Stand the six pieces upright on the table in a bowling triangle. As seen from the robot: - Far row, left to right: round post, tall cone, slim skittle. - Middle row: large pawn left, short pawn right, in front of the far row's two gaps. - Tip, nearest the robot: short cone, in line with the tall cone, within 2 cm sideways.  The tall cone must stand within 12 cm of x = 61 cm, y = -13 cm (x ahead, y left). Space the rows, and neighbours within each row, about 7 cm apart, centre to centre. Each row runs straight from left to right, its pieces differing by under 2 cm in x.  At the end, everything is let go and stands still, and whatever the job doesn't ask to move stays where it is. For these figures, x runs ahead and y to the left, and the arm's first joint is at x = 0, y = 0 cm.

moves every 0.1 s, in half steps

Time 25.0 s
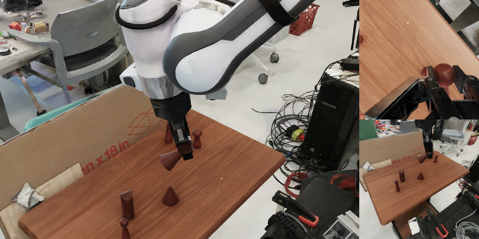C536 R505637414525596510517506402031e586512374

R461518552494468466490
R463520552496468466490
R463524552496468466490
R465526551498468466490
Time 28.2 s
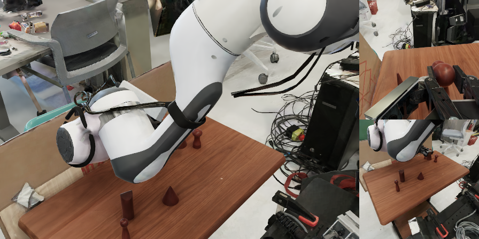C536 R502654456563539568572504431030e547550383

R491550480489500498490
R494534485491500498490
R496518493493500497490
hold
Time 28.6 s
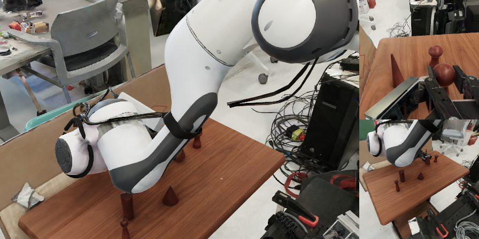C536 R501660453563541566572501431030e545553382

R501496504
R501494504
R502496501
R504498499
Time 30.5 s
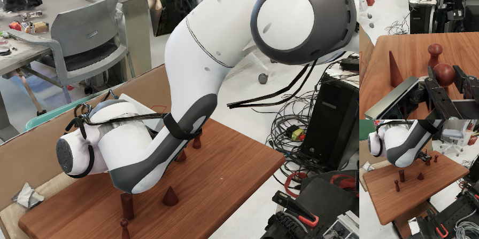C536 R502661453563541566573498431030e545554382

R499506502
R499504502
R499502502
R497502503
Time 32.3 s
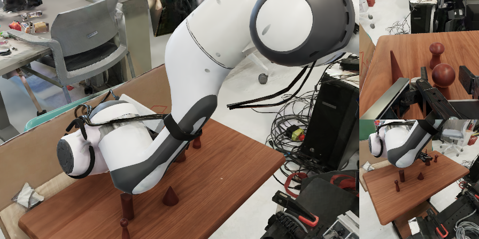C536 R501662454563541566572500431052e545554383

R501414494497506503522
R503368487495510503513
R509328475488522509500
R516306461480530511500
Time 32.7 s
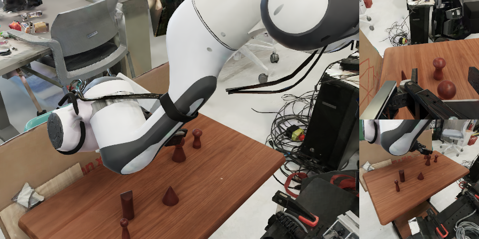C536 R499647454564545562568504427070e548547382

R519334450477534516500
R519368448475536516500e533422474
R518424446477538518500e521454483
R516466447477538518500
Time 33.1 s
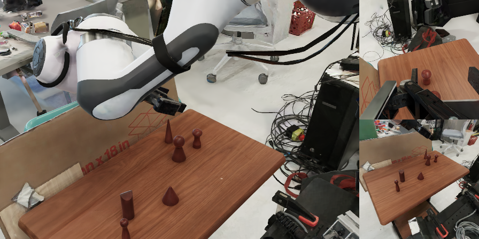C536 R499628449567557546554504416070e553537379

R512490448477540518500
R513498450480542521500
R508498449483544523500
R504496448483544525500
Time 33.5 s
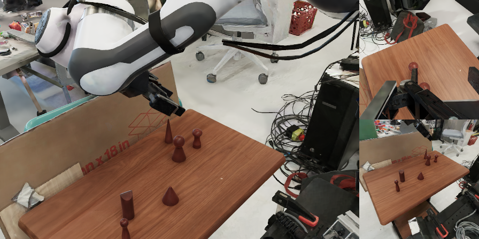C536 R500628444567568529537503407070e554536380

R502494446486544526500
R499492445486544526500
R499492445488544527500
R497490445490542529500
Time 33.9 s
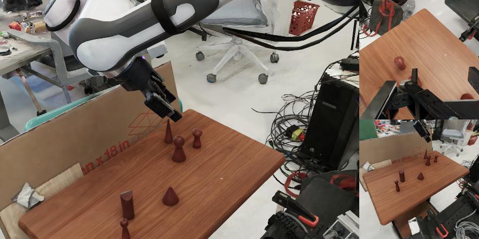C536 R499629439562578512517502401070e558535382

R498490447493542530500
R500490447495540530500
R503490444497540530495
R507490441499540529495
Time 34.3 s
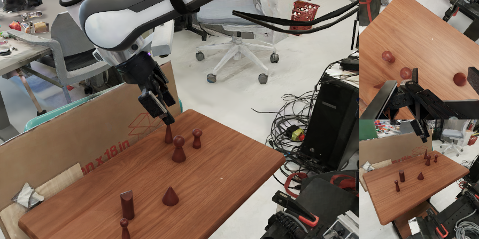C536 R497629435550587499496501400067e563532384

R508490439501540529500
R512488438503540528500
R514488439504540526500e558420451
R516488439506540525500e557418444
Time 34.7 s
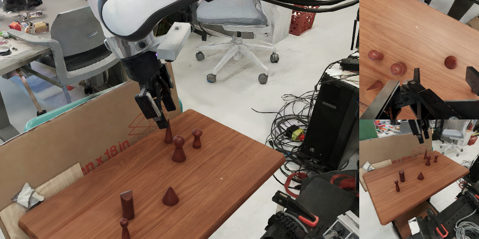C536 R495629430535593491476500403065e570525382

R518488438508540525500
R521488442510540524500
R524490443512540524500
R524492443512542524500
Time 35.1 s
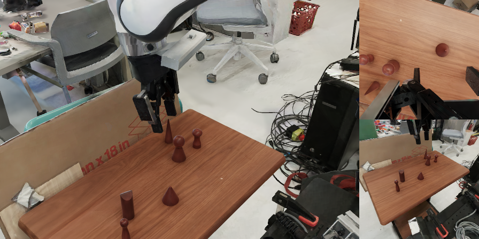C536 R493629426519598490458499409065e576517377

R523518441513542522500
R523542441515542521500
R523586441515540519500
R524620443515540519500
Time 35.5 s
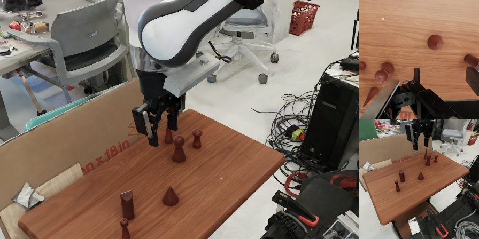C536 R492637420506600495441499420065e579513372

R524614455511532514500
R523594468511524510500
R515554478507514504500
R509524486504508501500
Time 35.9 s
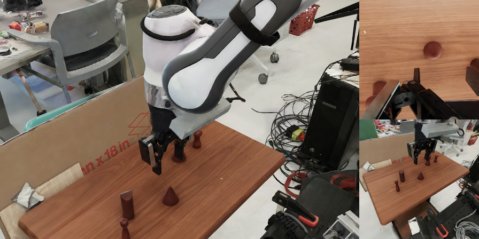C536 R494651416499600498432498427065e579514374

R506506492
R507498494
R507498494
R507498496
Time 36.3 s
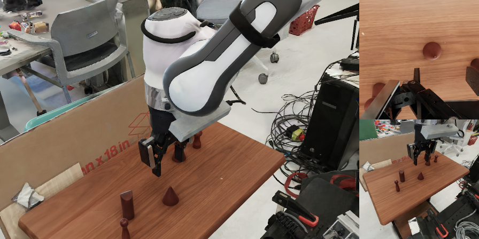C536 R494651415499600498431498428065e578514374

R507498496
R509498496
R510496498
R508496498
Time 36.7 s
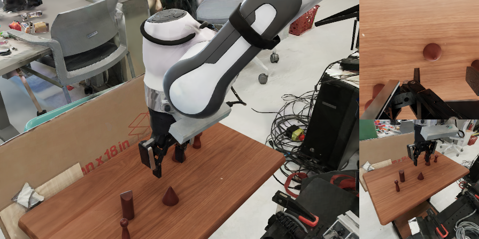C536 R495651415500600499431499428065e578514373

R506496499
R502496500
hold
hold
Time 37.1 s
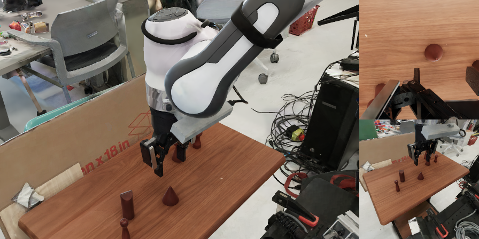C536 R495651415500600500431500428065e578513372

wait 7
R496522501
R495540503
R493572504
R491598504
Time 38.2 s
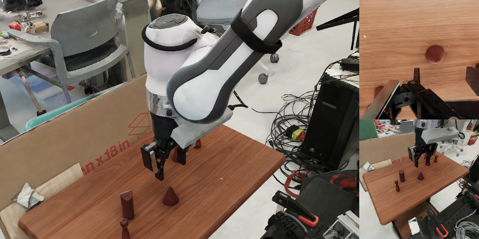C536 R496655415500600501431501428065e577515374

R489608505
R487608505
R483584508
R484560510
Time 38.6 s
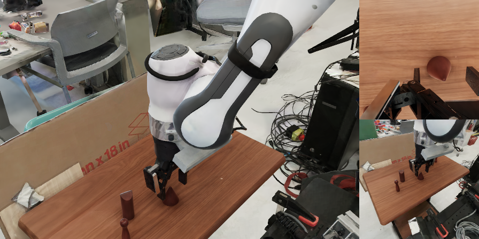C536 R496669414500600499431500428065e572522380

R482538512
R485524514
R486516511502500501460
R488514511502500501460
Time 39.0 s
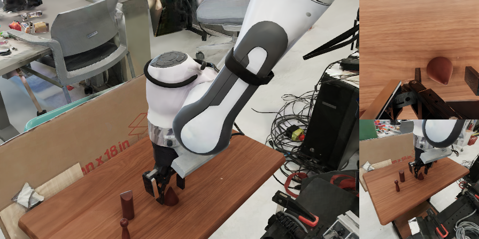C536 R495672415500600500431500428058e571524382

R490510509502500500460
R492508508500500500460
R495486505500500500460
R501464504500500500467
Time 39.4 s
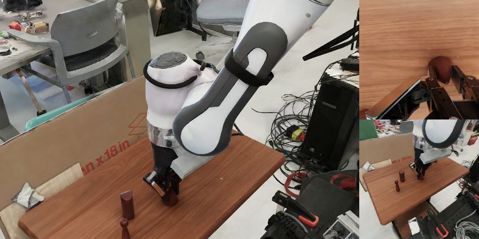C536 R495671415500600500431500428028e571524382

R500440502500500500472
R504418501500500500472
R512432497498500499472
R519452493
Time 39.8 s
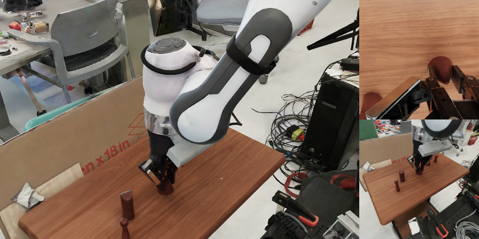C536 R493663416498600502430500429028e573520379

R520476491495498495490
R520490489495498495490
R517494492493498496490
R515494492493498496490
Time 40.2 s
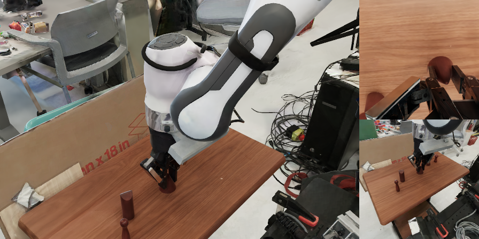C536 R494662415499600502430500429028e574519378

R511492495495496497490
R506492499
R504494499
hold
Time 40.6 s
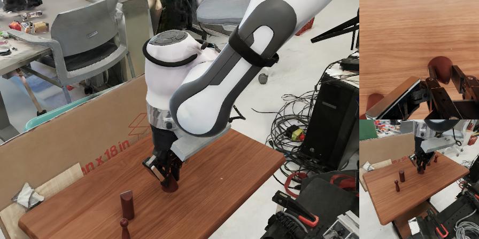C536 R495661415500600500431500428028e575518378

hold
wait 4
R510502516
R522502532
R552502572
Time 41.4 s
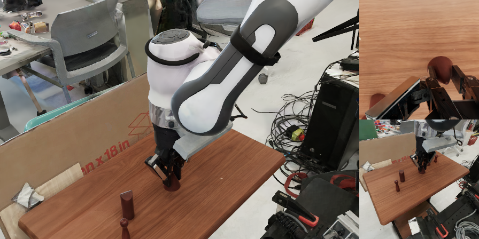C536 R497661417500600500431500427028e576518378

R579502607
R600502635
R608502651
R588506631
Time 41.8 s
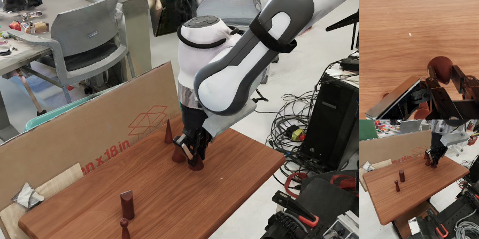C536 R513660435500600500431500428028e583518382

R564512606
R527536561
R501558533e482542537
R487570513e472546539
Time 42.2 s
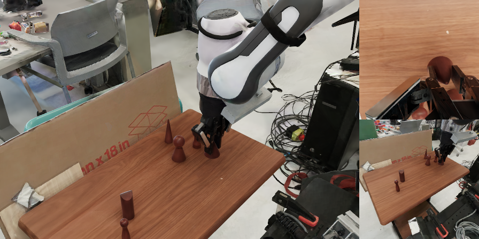C536 R521662444501600500431501428028e587520385

R480574511
R477560514
R477546518
R482532521
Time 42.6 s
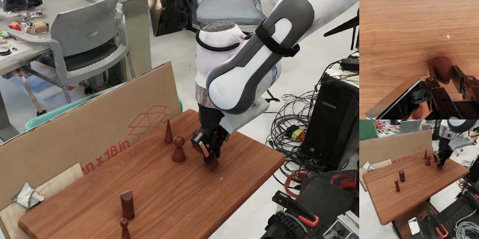C536 R521668443501600498431499428028e585524388

R482524521
R484520520
R484520518
R484520518
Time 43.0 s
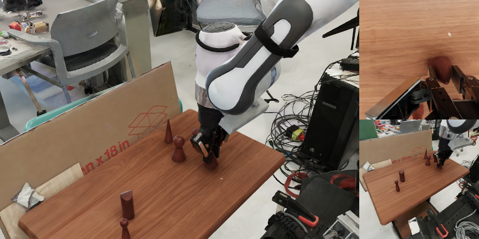C536 R520669444500600498431499428028e584524388

R487520515
R490516511
R496510507
R499502504
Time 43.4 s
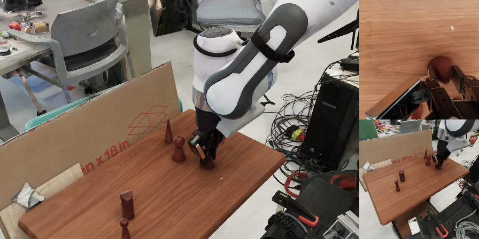C536 R519672446500600500432499427028e583527390

hold
hold
R501498498
R501498498
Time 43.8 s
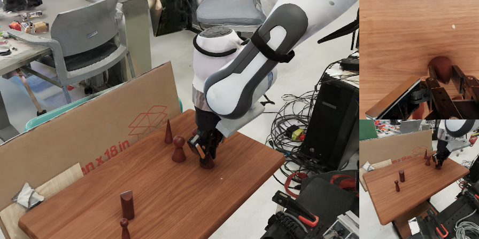C536 R519672446500600500431500427028e583527390

R501498498
R501498498
R501498498
R501498498
R501498498
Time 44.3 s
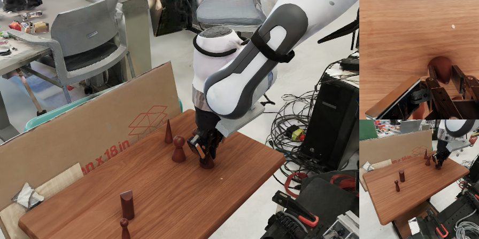C536 R519672446500600500431500428028e583527390

R501496498500500500530
R501494498500500500530
R501480496500500500530
R499464494500500500522
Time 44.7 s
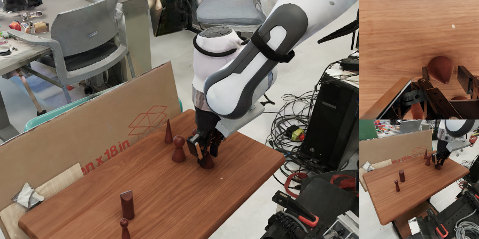C536 R518671446500600500431500427049e583526389

R480418478500500500513
R465376457
R438358418
R418354388495502497500
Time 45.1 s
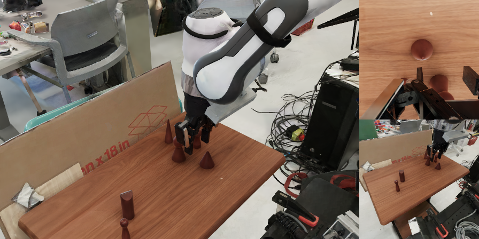C536 R509657442498600502432500427058e582520383

R403392367495502495500
R394432356495502495500
R390468355495504495500
R389490360495504495500e439498461
